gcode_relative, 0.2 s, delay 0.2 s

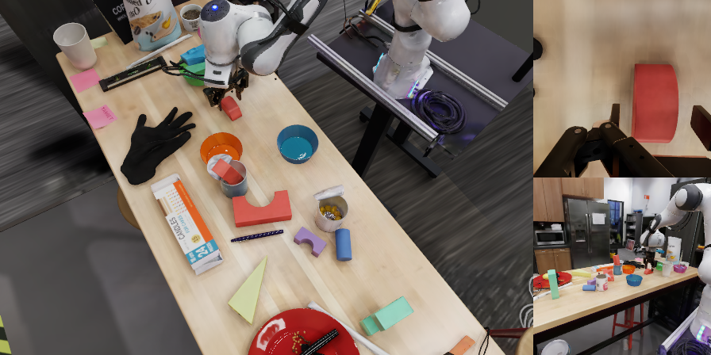R 522 -253 35, 0 0 -100, -99 13 0, 67. Camera 934 366 976, -31 -33 -89, -74 68 0

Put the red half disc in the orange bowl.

G91 G1 X0.0 Y0.0 Z-0.8 A-0.3 B0.1 C-0.2 S26.4
